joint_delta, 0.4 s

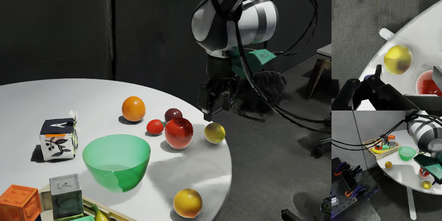R joints -30 35 -3 -112 5 150 -22, 524 -340 90, 4 -1 -100, 24 97 0, 77. Camera 197 559 576, 42 -79 -45, -88 -47 0

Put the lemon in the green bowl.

R494532501543490468478499
